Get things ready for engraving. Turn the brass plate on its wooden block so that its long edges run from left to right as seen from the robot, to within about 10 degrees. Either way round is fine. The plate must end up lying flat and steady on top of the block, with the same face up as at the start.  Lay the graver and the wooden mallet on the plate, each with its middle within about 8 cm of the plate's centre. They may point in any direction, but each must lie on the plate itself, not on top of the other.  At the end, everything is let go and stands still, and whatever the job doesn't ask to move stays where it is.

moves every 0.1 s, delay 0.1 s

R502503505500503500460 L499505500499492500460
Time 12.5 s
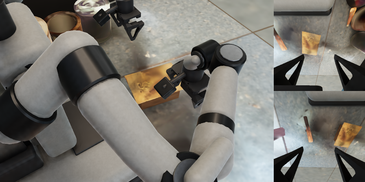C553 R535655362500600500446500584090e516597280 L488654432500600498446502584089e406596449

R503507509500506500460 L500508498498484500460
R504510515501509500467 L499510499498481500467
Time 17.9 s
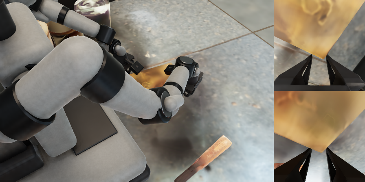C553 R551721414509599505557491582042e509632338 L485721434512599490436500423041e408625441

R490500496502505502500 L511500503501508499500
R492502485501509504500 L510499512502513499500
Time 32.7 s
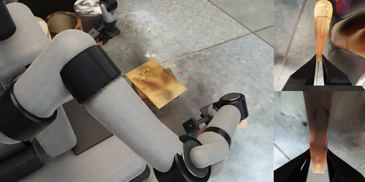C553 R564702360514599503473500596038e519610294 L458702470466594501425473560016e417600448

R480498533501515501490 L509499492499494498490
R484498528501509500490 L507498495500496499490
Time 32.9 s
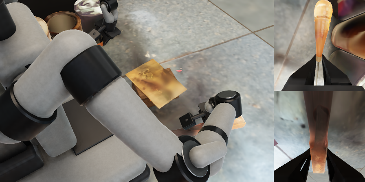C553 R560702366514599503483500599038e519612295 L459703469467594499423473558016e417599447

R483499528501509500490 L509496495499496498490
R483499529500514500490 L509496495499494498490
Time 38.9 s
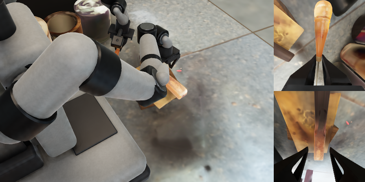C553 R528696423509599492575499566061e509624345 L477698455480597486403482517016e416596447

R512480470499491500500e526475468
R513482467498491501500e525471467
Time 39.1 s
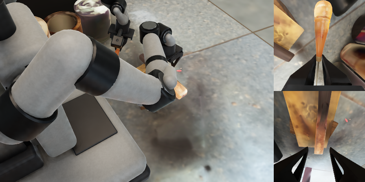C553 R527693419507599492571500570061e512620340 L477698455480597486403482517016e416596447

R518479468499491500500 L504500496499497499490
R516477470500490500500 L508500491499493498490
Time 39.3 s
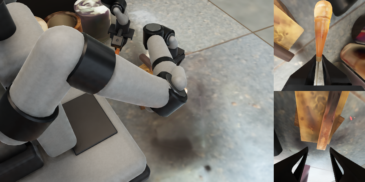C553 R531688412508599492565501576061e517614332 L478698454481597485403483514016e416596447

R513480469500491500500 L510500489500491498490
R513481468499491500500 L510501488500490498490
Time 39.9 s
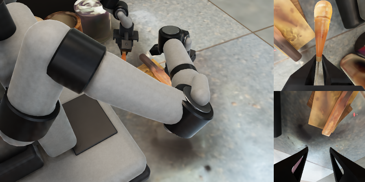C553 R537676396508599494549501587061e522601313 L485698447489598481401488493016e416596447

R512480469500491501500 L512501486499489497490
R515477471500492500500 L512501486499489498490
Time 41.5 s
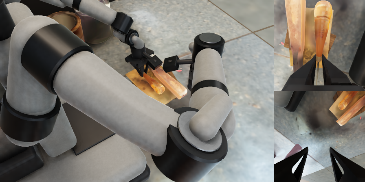C553 R545659371507600496521502598061e517581289 L504704424516597480427499432016e423612444

L506515500
L506513497
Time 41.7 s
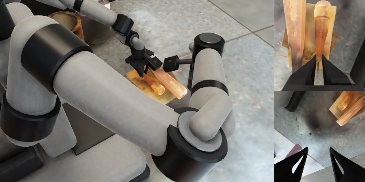C553 R545659371506600496521502598061e517581289 L504708424516597480428498431016e424614444

L506510499
L506507500
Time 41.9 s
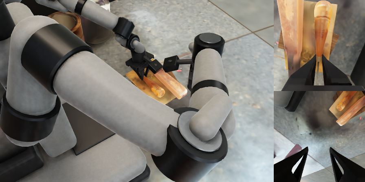C553 R545659371506600496521502598061e517581289 L505710423516597481428498431016e425616443

L506506500
L507506501
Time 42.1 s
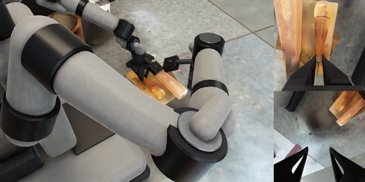C553 R545659371506600496521502598061e517581289 L505711423516597481428498431016e425617442

L506506501
L506505501
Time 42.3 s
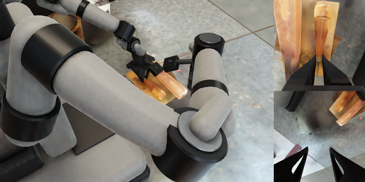C553 R545659371506600496521502598061e517581289 L506712423516597480427498431016e426617442

L504505501
L502504502
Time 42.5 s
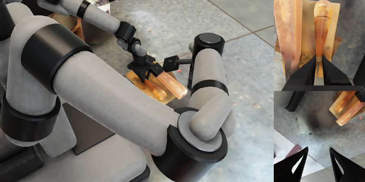C553 R545659371506600496521502598061e517581289 L506713422516597480427498431016e426618442

L501503503
L501503503
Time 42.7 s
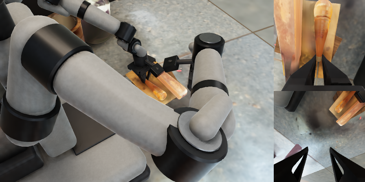C553 R545659371506600496521502598061e517581289 L506713422516597480427498431016e426618442

L501502503
L501502503
L501502502
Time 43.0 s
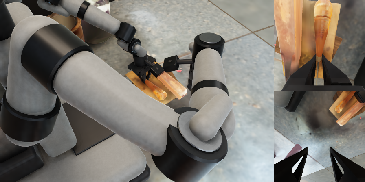C553 R545659371506600496521502598061e517581289 L507713423517597481427499431016e426618442

L500501502
hold
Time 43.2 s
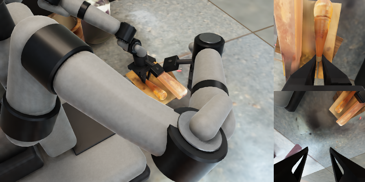C553 R545659371506600496521502598061e517581289 L507713423517597481427499431016e426618442

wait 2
L500501500500500500524
L500501500500500500524
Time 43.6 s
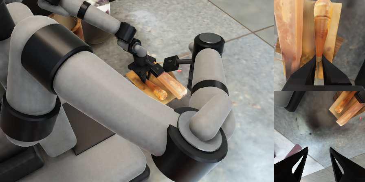C553 R545659371506600496521502598061e517581289 L507713423517597481427499431028e426619442

L500501500500500500520
L501498499
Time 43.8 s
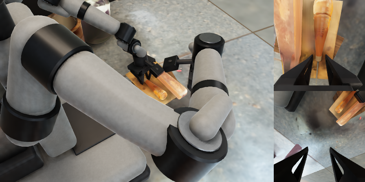C553 R545659371506600496521502598061e517581289 L506714423517597481427499431039e426619442

L501498499
L501499499
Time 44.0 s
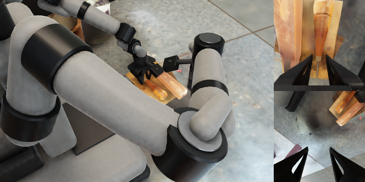C553 R545659371506600496521502598061e517581289 L506714423517597481427499431039e426619442

hold
L501490499
L500481499
L500466502
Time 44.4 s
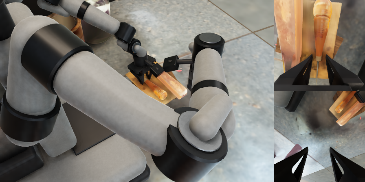C553 R545659371506600496521502598061e517581289 L508708422519596481427501432039e425616443

L497458506
L492455511
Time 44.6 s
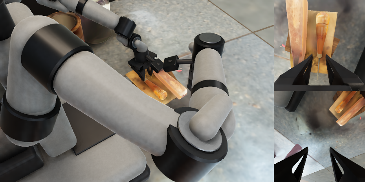C553 R545659371506600496521502598061e517581289 L508702423519596481427501432039e424612444

L490456514
L487457517
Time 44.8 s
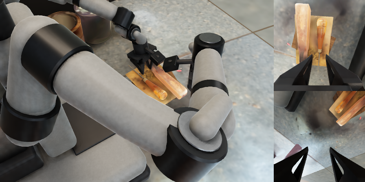C553 R545659371506600496521502598061e517581289 L506693425518596481426501432039e421606446

L488456518
L492473512
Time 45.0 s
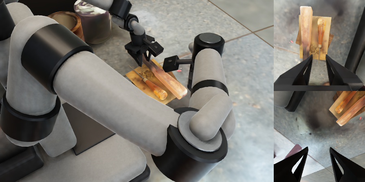C553 R545659371506600496521502598061e517581289 L504683429519596482427502432039e418599447

L496491506
L497501498
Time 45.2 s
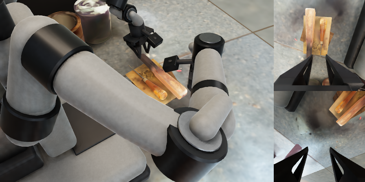C553 R545659371506600496521502598061e517581289 L504681430520596483427503432039e417597448

L496502498
L496502498
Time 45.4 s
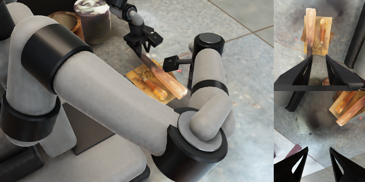C553 R545659371506600496521502598061e517581289 L504681430519597482427502432039e417597448

L498502498
L498501499
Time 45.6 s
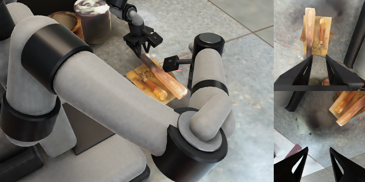C553 R545659371506600496521502598061e517581289 L504681430519597482427501431039e417597448

hold
hold
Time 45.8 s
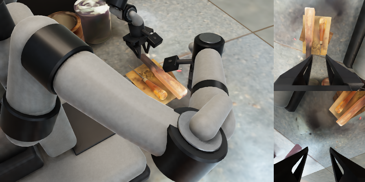C553 R545659371506600496521502598061e517581289 L504681430519597482427501431039e417598448

hold
hold
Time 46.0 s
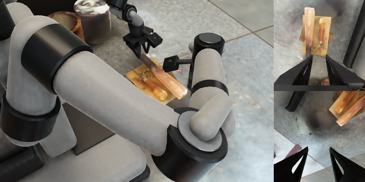C553 R545659371506600496521502598061e517581289 L504681430518597482427501431039e417598448

hold
hold
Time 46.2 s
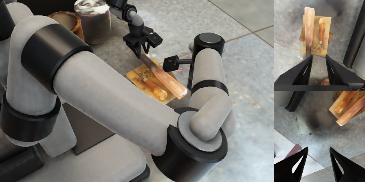C553 R545659371506600496521502598061e517581289 L504682430518597482427501431039e417598448

hold
hold
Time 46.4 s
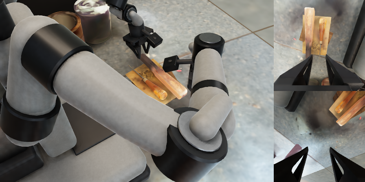C553 R545659371506600496521502598061e517581289 L504682430518597482427501431039e417598448

hold
hold
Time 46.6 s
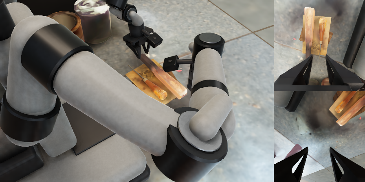C553 R545659371506600496521502598061e517581289 L504682430518597482427501431039e417598448

hold
hold
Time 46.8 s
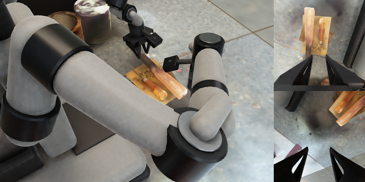C553 R545659371506600496521502598061e517581289 L504682430518597482427501431039e417598448

hold
hold
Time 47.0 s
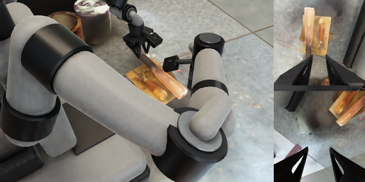C553 R545659371506600496521502598061e517581289 L504682430518597482427501431039e417598448

done
